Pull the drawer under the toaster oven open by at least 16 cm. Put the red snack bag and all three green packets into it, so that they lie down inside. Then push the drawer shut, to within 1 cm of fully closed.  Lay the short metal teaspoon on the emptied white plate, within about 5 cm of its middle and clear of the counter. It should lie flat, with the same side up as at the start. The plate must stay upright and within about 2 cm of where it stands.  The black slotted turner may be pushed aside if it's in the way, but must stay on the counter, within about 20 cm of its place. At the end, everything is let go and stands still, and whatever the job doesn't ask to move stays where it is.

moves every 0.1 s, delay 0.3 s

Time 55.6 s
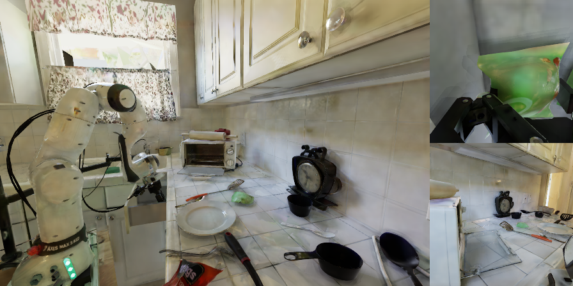C509 R428635488543590488476524594066e397481428

R499498501501499500511
R499498501501499500511
R499498501
R498497500
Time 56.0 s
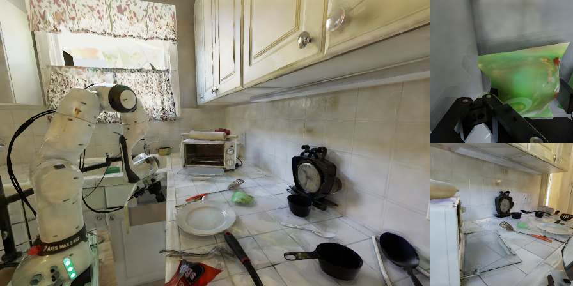C509 R428636488543590489476523594075e397481429

R499497500
R499497499
R500497499
R501497498
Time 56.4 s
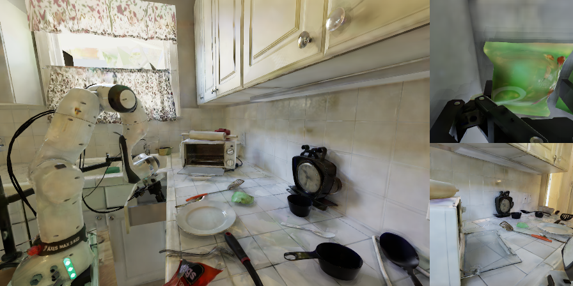C509 R428636489543590490475523594077e397481429

R501497498
R500497498
R500497499
R500498498
R499498498
R499499498
hold
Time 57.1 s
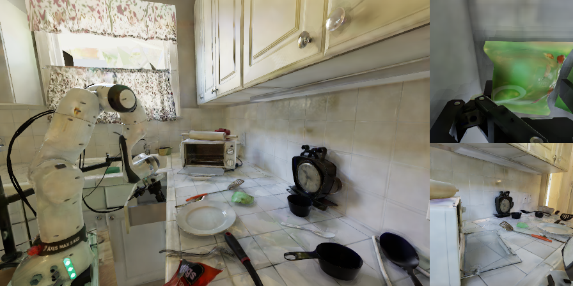C509 R428635489543590490475522594077e397481429

hold
hold
hold
R496495501
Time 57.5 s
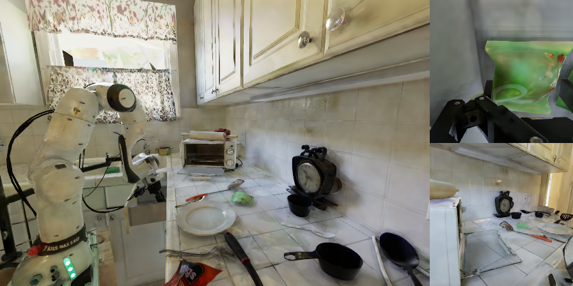C509 R428635488543590490475522594077e396480428

R491490501
R479474501
R467460501
R460444499
R458431496
R469421490501500502500
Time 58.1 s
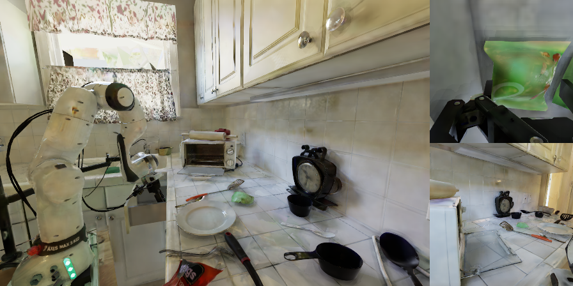C509 R424631490542590491476520595077e393478425

R479416486504500505500
R493413481507500508500
R501413478509499509500
R515419474510499510511
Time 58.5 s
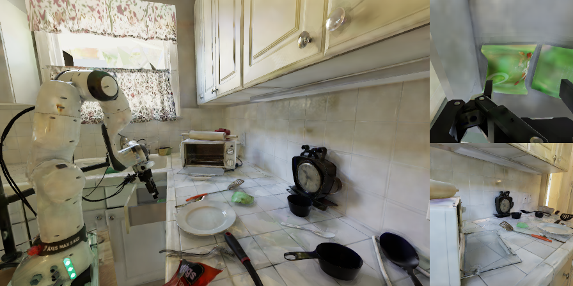C509 R412612492539592494476517596077e381470411

R528426470512499510511
R535446469509502508509
R537463471507505505500
R534477473504507504500
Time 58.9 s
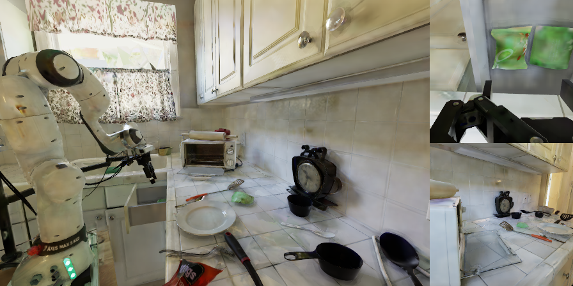C509 R416588487531595503477505597088e367465389

R525487481501506504500
R528492482501506504500
R532494481500507503500
R538494479500507503500
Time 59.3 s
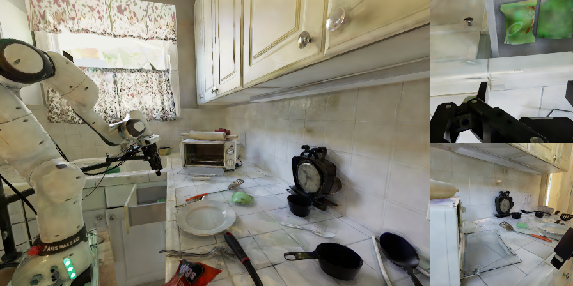C509 R428578479529595508484496599088e362466377

R532495483500506503500
R535495484501505503500
R538494486501505502500
R544494485502506502500
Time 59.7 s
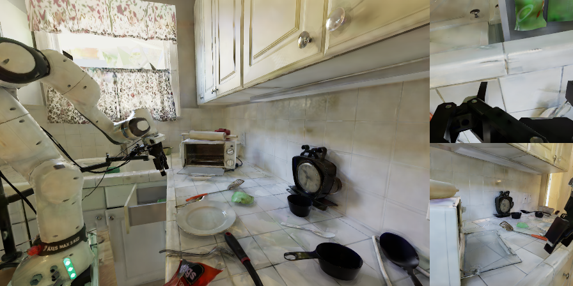C509 R437576473529596507492495600088e361466376

R537495488501505502500
R539497488501505502500
R542498489501505502500
R547499487501505503500
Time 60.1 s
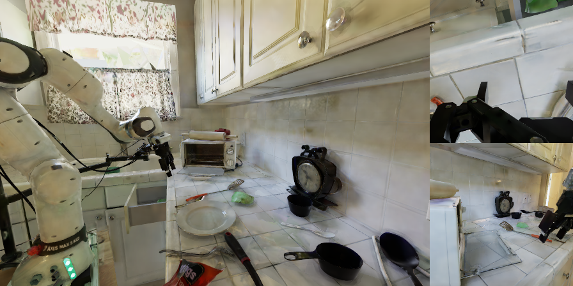C509 R448575466529595508500492600088e362466376

R541500490500504503500
R543501490500504503500
R545501491500505503500
R549501489501506503500
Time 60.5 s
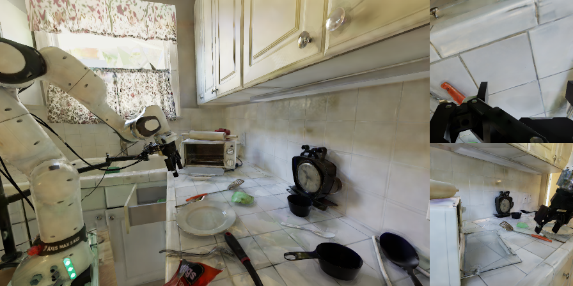C509 R458573461529595508506490599088e363466376

R542501491501505503500
R544502490501505503500
R545502490501505503500
R550501488501506503500
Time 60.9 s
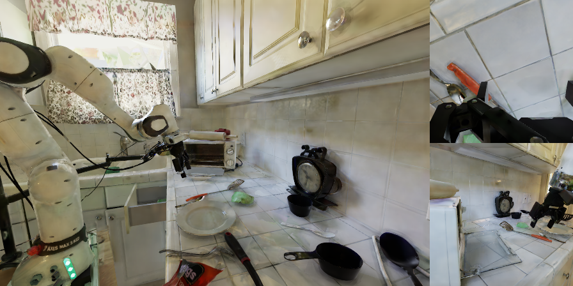C509 R470573456529595508514488598088e367465379

R543502491501505503500
R545502490501505503500
R546502490501505503500
R551502487501506503500
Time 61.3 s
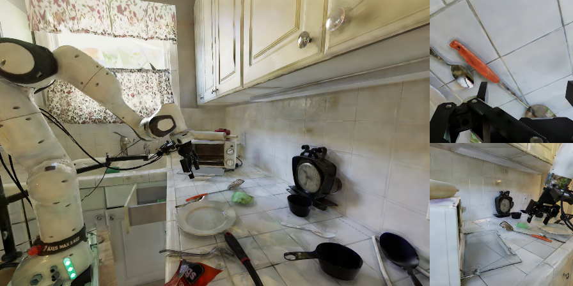C509 R480572451530595508521486597088e372465382

R544503490501504503500
R545503490501505503500
R547504489501505503500
R551503487502506502500
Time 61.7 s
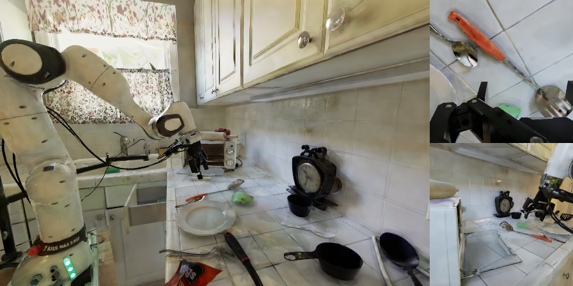C509 R491571446530595508527484595088e377465385

R545504490501504502500
R546504489501505503500
R548504489501505503500
R552504487502506503500
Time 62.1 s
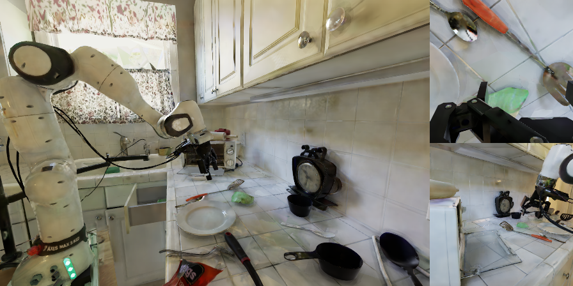C509 R502570441530595508534482592088e383465388

R544505489501504503500
R541506490500504503500
R537506493500503504500
R534505494500503504500
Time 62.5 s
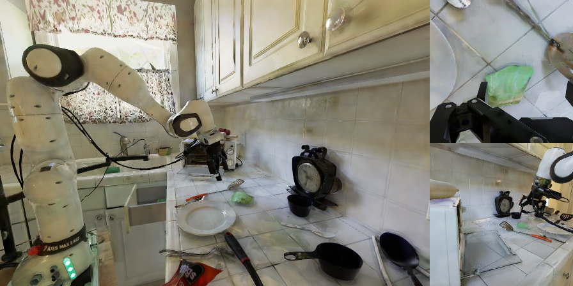C509 R513569436531595508540479589088e389467391

R530505495500502504500
R526506496500501504500
R521507497500501505500
R516507499500500505500
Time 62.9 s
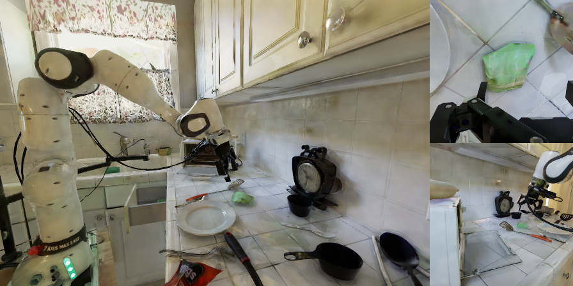C509 R521568433532594507544478587088e393468393

R514507500500500505500
R514507500500499504500
R514507499500499504500
R514507498500499504500
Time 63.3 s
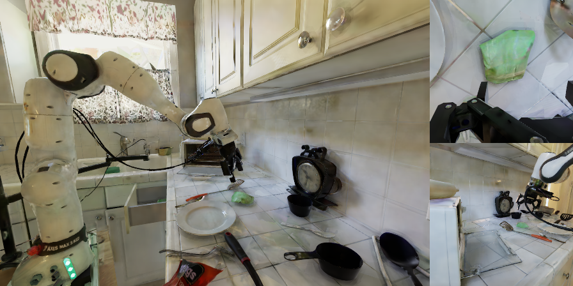C509 R525568432532595507546478586088e396469394

R514507499500500504500
R511507500500499505500
R509507502500499505500
R507507503500498505500
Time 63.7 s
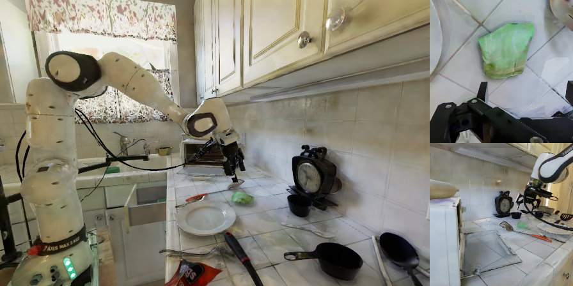C509 R527568431532594507547478585088e397469395

R506507503500498504500
R505507503500498504500
R505508503500498504500
R505507503500498503500
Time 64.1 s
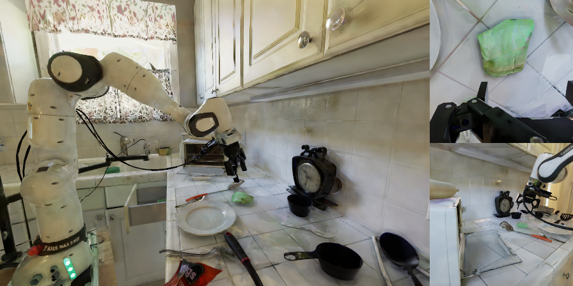C509 R528568430532595507548478585088e399470396

R505505502
R503502502
hold
R499498501
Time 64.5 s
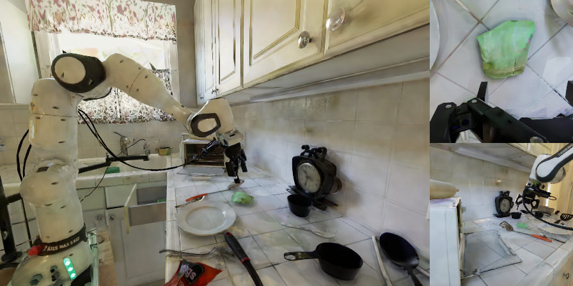C509 R529570431529595508547479586088e400471396

R498498501
R497499500
R497499500
R497499499
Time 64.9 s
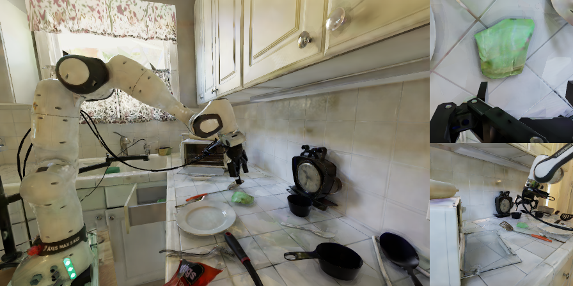C509 R530570431528596508547479586088e401471397

R497499499
R497499499
R497499500
R497499500
R497499500
R497499499
R497500499
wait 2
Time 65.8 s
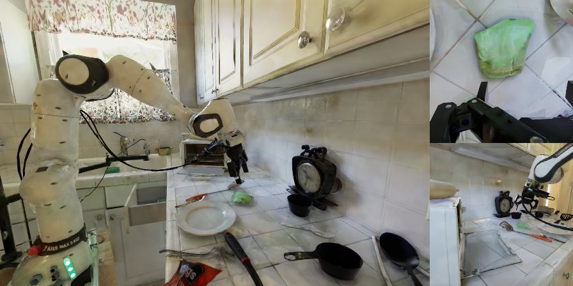C509 R530570431528596508546479586088e401471397

hold
hold
hold
hold
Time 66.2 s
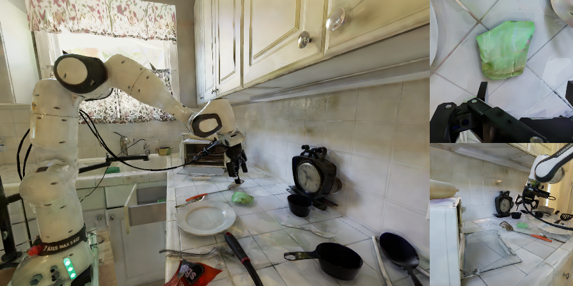C509 R529570431528596508547479586088e401471397

R501504500498500502500
R500508499497500504500
R498520497493500509500
R499531496489499514500
R503537496488499515500
R509540496487498514500
R514540496490499509500
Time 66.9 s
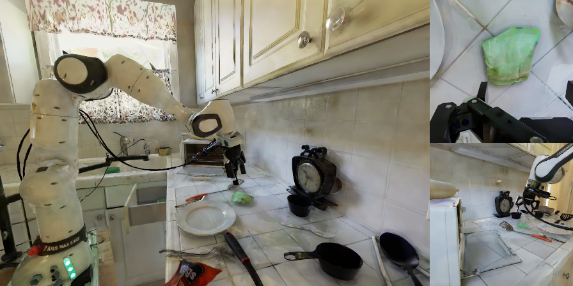C509 R525573430521598506548485587088e402472398

R517537496492499505500
R516531495494499502500
R514521495495499501500
R514516496496499499500
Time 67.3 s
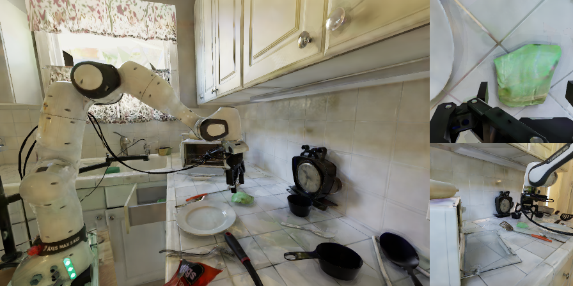C509 R524585430509600499548497588088e409476402

R515513497497499498500
R515513498497499498500
R514514498497499498500
R514515498498499498500
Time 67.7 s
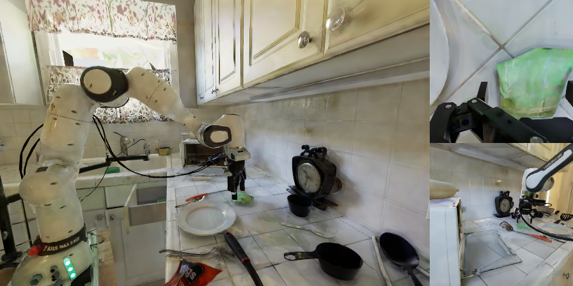C509 R525589429508600497548499588088e412478403

R514515498
R513516498
R511515498
R510513498
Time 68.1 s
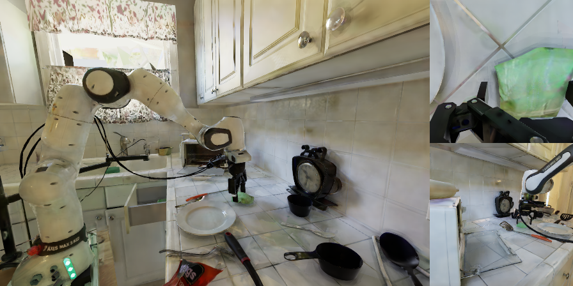C509 R526592429508600497548499588088e413479404

R510511498
R510508499
R510506499
R509505500
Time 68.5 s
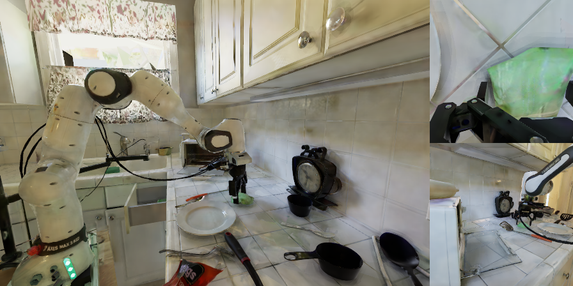C509 R526594429508600497548499588088e414479404

R508503500
R506501500498499500460
R504500499498499500460
R501499499499500500460
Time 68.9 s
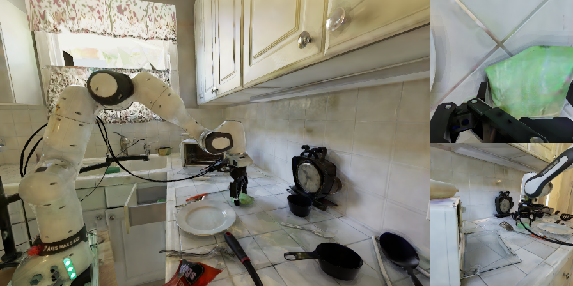C509 R528595429509600496548499588087e415480405

R498502499499500501460
R497501499500500501460
R497501499500501501460
R497501499
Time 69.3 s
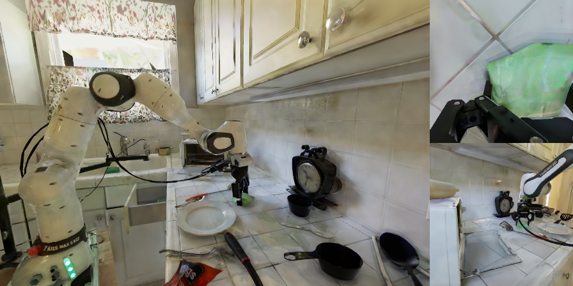C509 R529595429510599495547499588078e416481405

R497501499
R497501499
R497501499
R497501499
R497501499
R498501499
R498501499
R498501500
R498501500
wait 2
R498494500500498500490
R498488500500496500490
R487472501500490501490
R476457501500485500490
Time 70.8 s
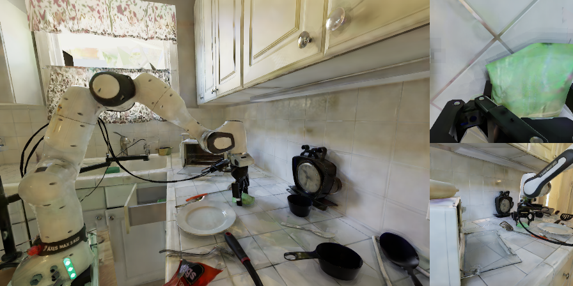C509 R529595429509599495547500588078e416481405

R460444504500480500490
R445436506501476499490
R452449505501481498490
R451461508501483498490
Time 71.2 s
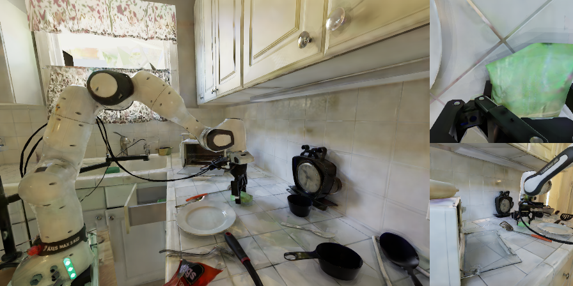C509 R525590429507600495539502592078e412478403

R452473510501483498490
R450479514501482499490
R460483513501485498490
R459485515501485498490
